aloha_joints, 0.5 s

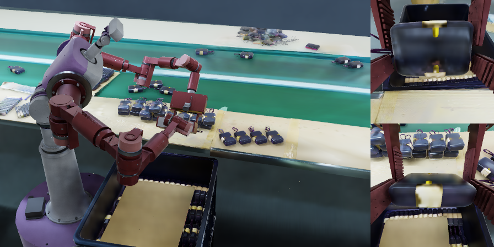R joints 41 37 -4 -112 98 36 -16, 455 -141 133, 27 71 -65, 93 -37 -2, 87. L joints -24 95 -31 -64 -96 77 54, 468 -110 120, -31 -71 -63, -92 38 2, 92. Camera 266 -1612 1173, 11 82 -56, 99 -14 0
[-0.423, 1.650, -0.548, -1.117, -1.680, 1.348, 0.936, 1.00, 0.720, 0.641, -0.071, -1.949, 1.719, 0.626, -0.287, 0.94]

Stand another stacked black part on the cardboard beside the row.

[-0.451, 1.504, -0.522, -1.342, -1.517, 1.295, 0.567, 1.00, 0.879, 0.720, -0.138, -1.863, 1.752, 0.859, 0.171, 0.50]
